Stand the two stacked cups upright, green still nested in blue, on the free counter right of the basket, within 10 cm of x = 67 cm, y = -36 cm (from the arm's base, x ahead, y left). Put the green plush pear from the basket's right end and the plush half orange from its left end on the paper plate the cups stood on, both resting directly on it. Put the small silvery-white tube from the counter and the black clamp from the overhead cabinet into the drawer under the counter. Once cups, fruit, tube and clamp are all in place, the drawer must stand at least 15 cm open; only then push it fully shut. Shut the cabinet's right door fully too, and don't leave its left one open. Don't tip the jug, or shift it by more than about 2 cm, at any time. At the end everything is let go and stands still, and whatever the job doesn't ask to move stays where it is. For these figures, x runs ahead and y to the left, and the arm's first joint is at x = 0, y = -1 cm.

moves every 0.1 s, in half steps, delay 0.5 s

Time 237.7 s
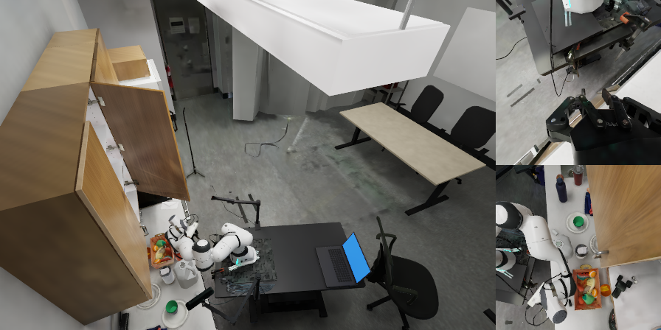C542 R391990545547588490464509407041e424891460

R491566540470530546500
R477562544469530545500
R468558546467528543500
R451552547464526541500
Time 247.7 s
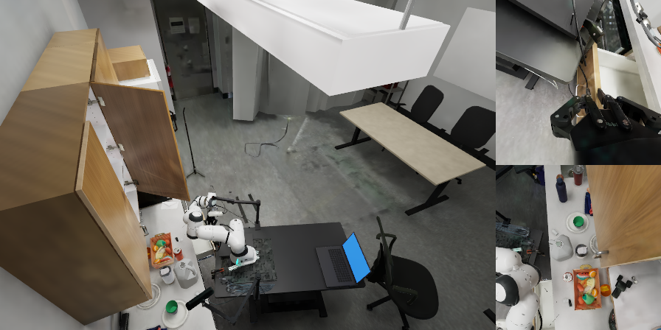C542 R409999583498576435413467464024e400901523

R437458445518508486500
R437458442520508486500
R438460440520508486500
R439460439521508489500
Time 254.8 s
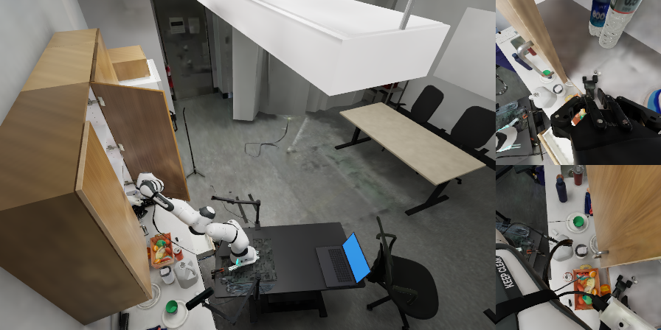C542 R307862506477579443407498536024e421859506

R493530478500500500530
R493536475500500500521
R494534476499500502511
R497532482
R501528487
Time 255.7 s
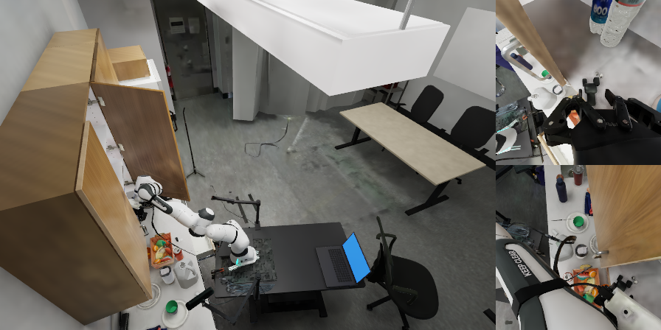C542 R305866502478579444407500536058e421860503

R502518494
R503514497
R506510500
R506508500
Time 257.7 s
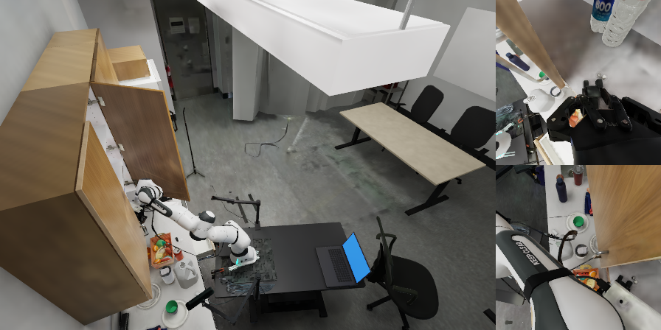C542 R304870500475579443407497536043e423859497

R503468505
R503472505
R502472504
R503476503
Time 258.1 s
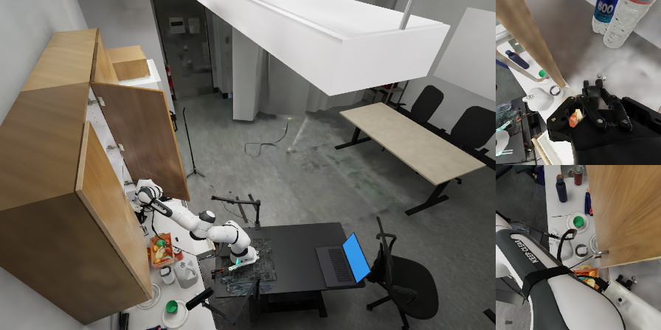C542 R305869499475579444406495534043e423859497

R504480495
R502488491
R501494490
R498500493
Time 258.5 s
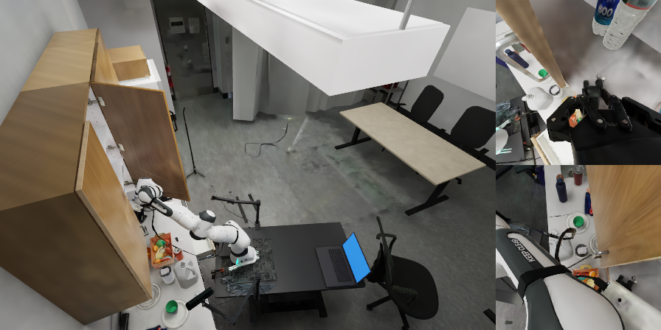C542 R305867500474579444406493533043e423859498

R497502495
hold
hold
R519498512509492511490
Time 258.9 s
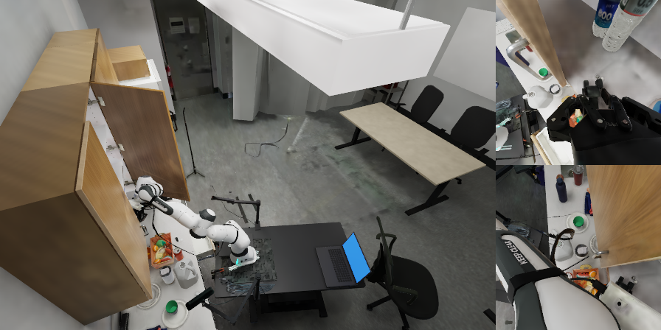C542 R305864501475579445406492532043e423858500

R542496521517480520490
R567506533526472525490
R587518534529468525490
R598532533527468521490
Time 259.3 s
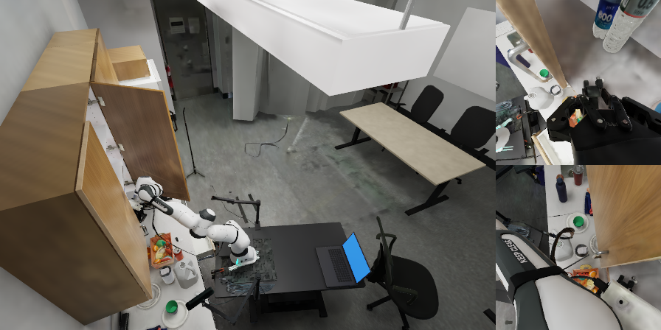C542 R305864500475579444406493532043e423858500

R600544532525468520490
R598556533525470517490
R594564535525470517490
R589568535528472517490
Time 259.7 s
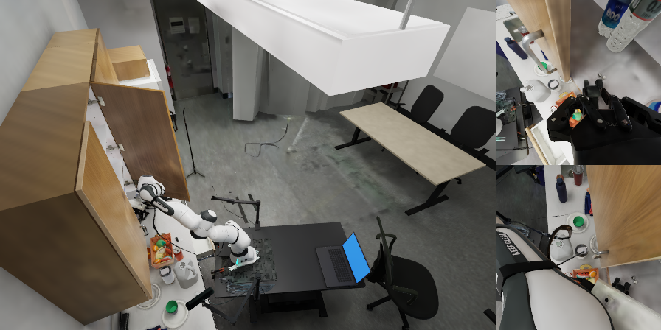C542 R310863503474582449404484523043e426857496

R584574534529472518490
R581578532531472516490
R580578530532472518490
R581580529532472518490
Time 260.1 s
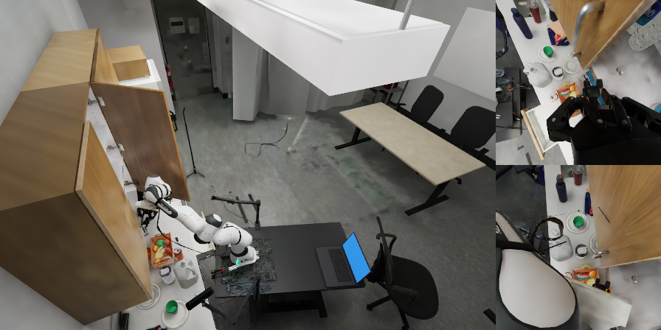C542 R323867507475585454403475506043e435854485

R581582529534472516490
R583582527534472516490
R580584527534470516490
R580586527534470516490
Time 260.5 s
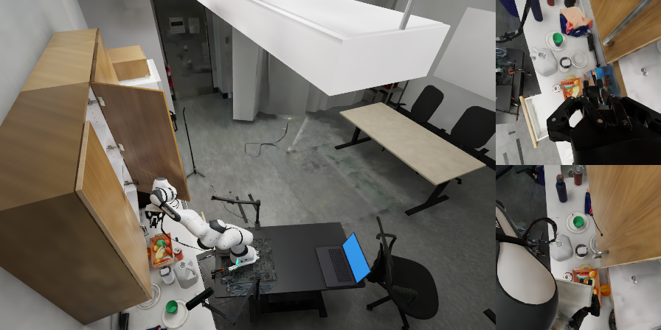C542 R334876510476588459405470489043e442855475

R580586527532470515490
R580586527531470516490
R580584530531468516490
R580584530531468516490
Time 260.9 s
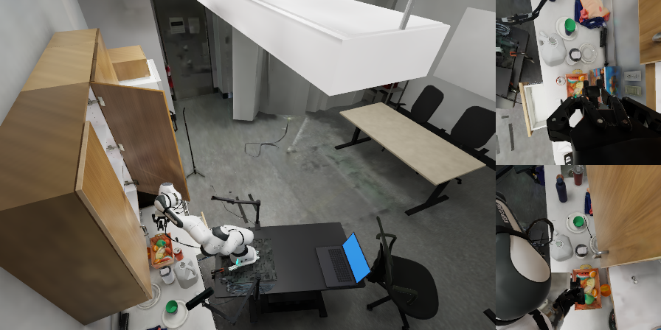C542 R343887512477591466410467473043e448860465

R579582532531468514490
R579582535531468514490
R577580536529468515490
R575580539529466515490
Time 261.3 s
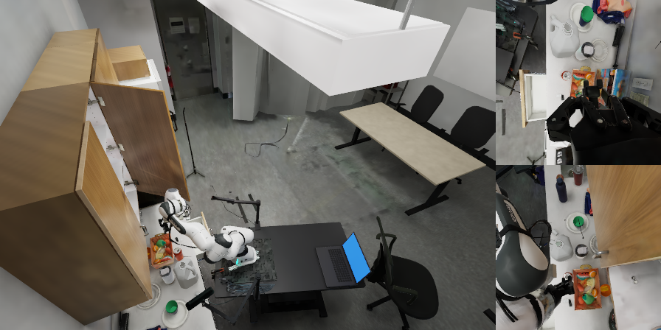C542 R351899514477593472417466457043e453866456

R572582542528466514490
R568582544526466515490
R563582547526466515490
R559580552524464515490
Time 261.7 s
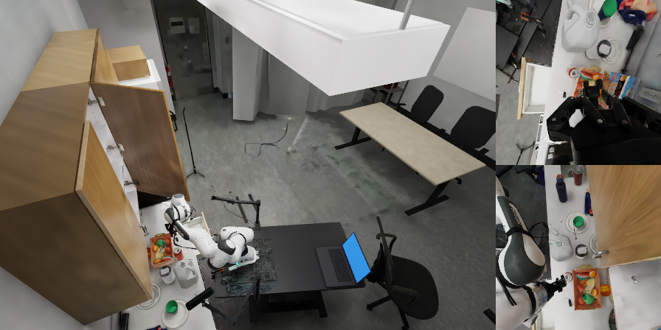C542 R360912516477595478425468442043e459872449

R557580553524464515490
R553578558524464515490
R551578561522466514490
R549576562523466513490
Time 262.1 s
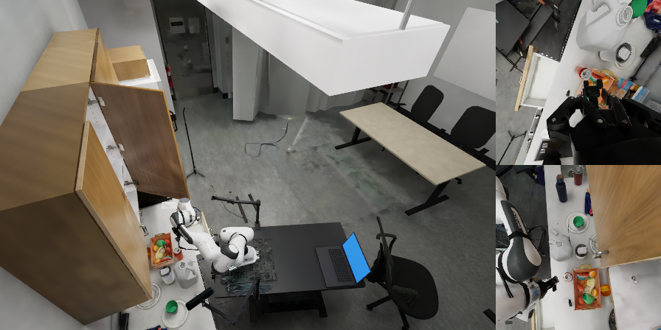C542 R368924521476596483436471429043e464877445

R547574565522464511490
R543572570522464511490
R540572573520464510490
R535572579519466509490
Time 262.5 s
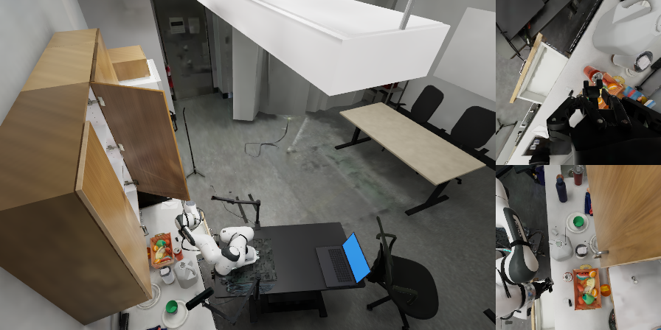C542 R374937527475596486449474418042e466881443

R531570583516466509490
R527570585515466508490
R523568586513466506490
R520570584512466505490
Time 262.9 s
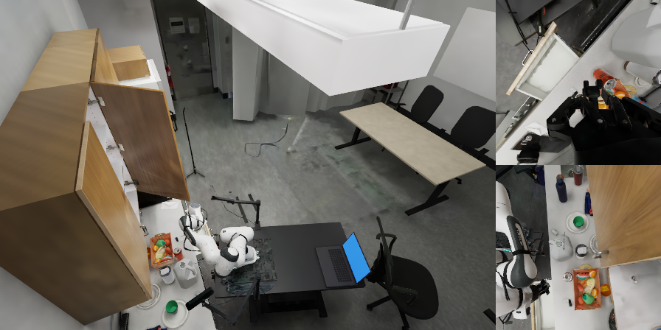C542 R379948534473596489463480409042e465882442

R517568584512466505490
R511570579513464503490
R506570578513464503490
R505570576513462503490
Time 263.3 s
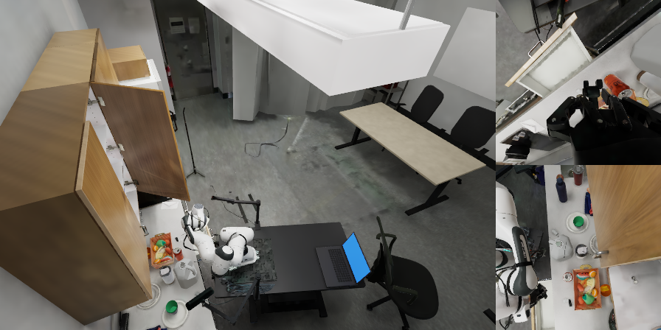C542 R382959544473596492477485404042e457881445

R505572571513462501490
R504576568513462501490
R504576565514462499490
R505580555514462499490
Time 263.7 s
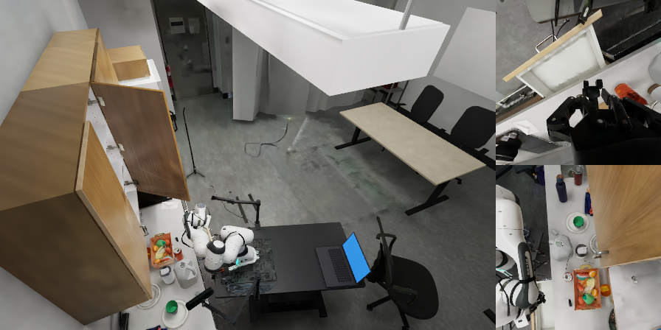C542 R384971554474596492491489401042e445878452

R506582548515462498490
R508584542515462498490
R509586535514470496490
R513588533514478496490
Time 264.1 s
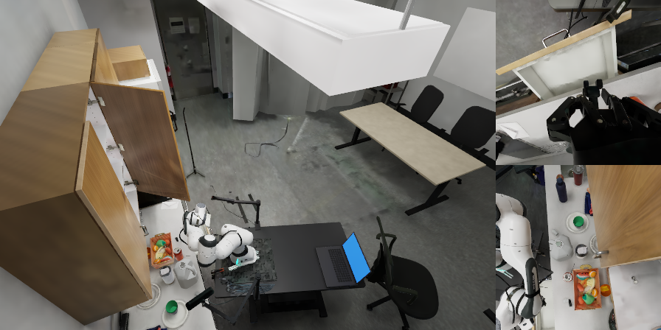C542 R384983562476597490507491401042e432878461

R516588533515484498490
R519590536515488498490
R524590537517490496490
R524584540517492496490
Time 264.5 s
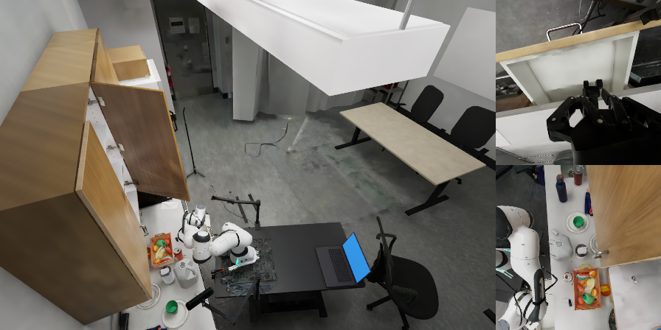C542 R383997565479597488522492403042e422881469

R524562542517492496490
R524550542517492496490
R523540544517492496490
R522534541518492497490
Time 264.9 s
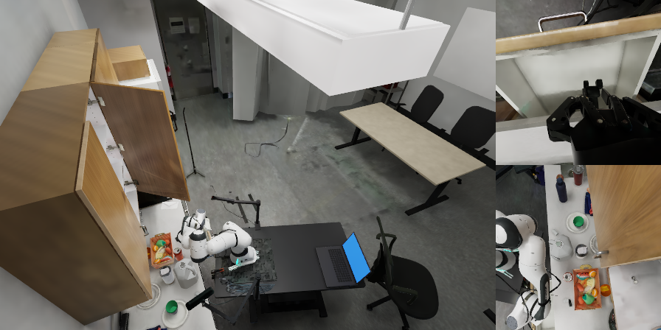C542 R382999564479597486527492404042e415887473

R524530542517492496490
R525524541517492496490
R524518542517492496490
R524514542517492499490
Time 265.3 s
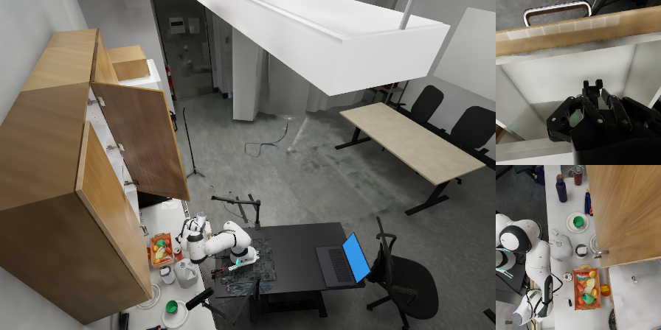C542 R382999564479597485527491404042e411894475

R524512542517492499490
R527510542517492496490
R527510542517492496490
R527504542517492496490
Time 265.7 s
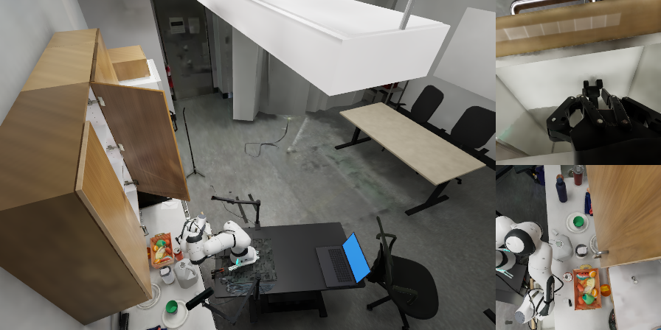C542 R382999564480597486527491404042e410899476

R525498541517492496490
R527496542517492496490
R528496541517492496490
R528496541517492496490
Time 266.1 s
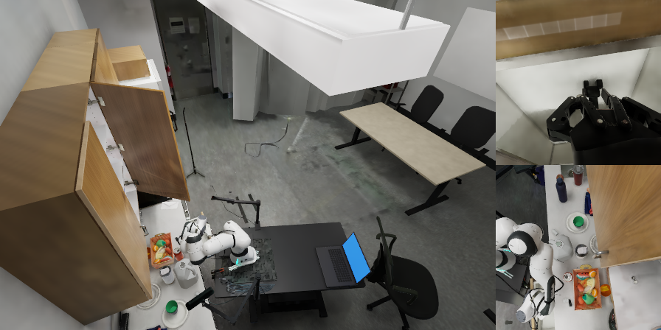C542 R382999564479597486527491404042e409901477

R528496541517492496490
R523496534513494498490
R518496521508496499490
R512494511
R506494502
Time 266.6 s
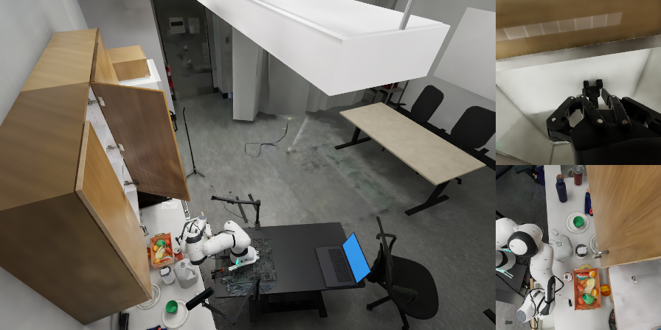C542 R382999565479597486527492404042e408902477

R503494497
R498494496
R497494495
R497494495
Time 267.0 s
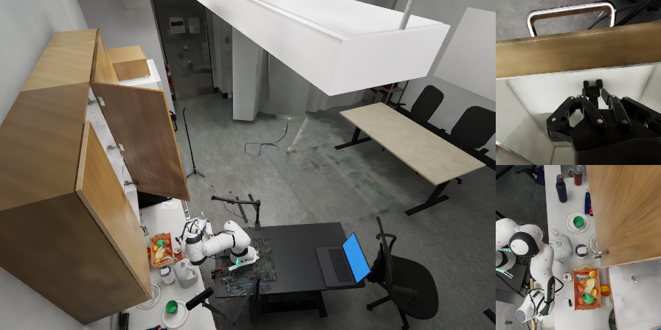C542 R385999569481598492530498405042e408903477

R497494495
R497494495
R497494495
R498494496
R498496496
R498496496
R498498496
hold
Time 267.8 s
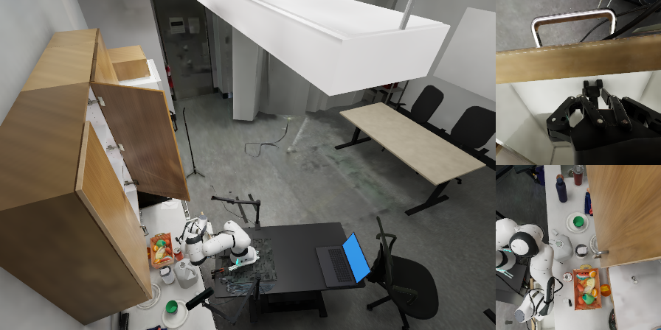C542 R385999570481598492530498405042e408903477

R498500499500500500515
R500500500500500500515
R500500500500500500515
R502500501500500500509
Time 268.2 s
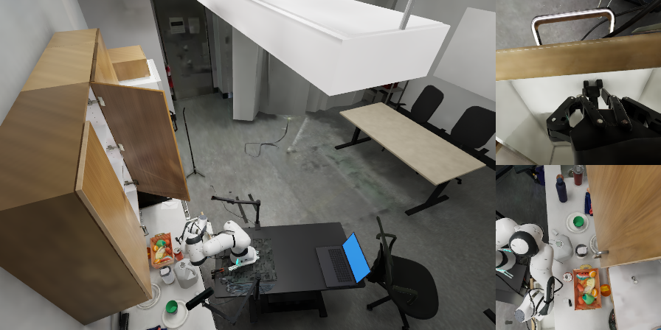C542 R385999570481598492530499405042e409903476

R500458500
R500416500
R501372496
R505346486494500498500
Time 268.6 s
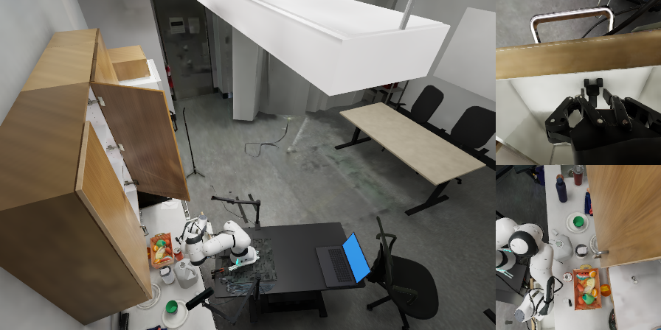C542 R385999569480598492530498405053e409902476

R511338467484492488500
R517340451473486479500
R518372444466480472500
R516400442463478470500
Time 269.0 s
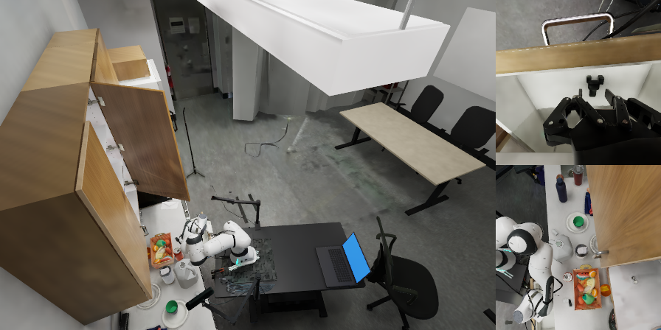C542 R385999571480598494530501405058e410900475

R515424447462476467500
R510434453462474464500
R507434458464472463500
R505432464463472460500
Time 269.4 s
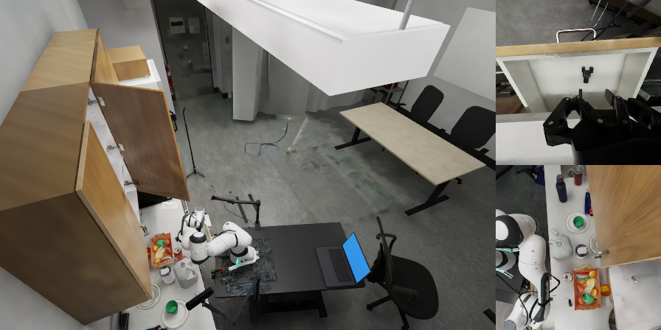C542 R386999568487598488535493407058e417887472

R499448480475482470500
R494464495485490481500
R493482502492496488500
R497490503495498490500
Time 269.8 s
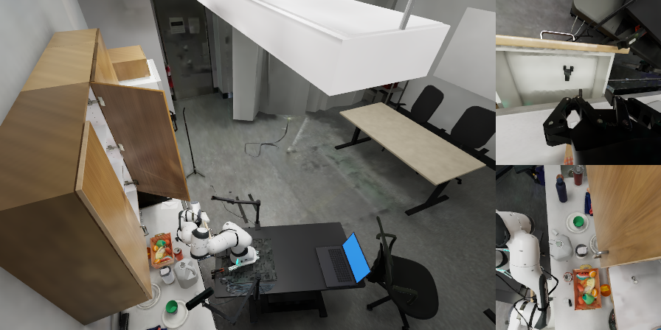C542 R390991559504595469544470415058e419878475

R497494503498500490500
R496494502498500490500
R495496503498500493500
R495498503
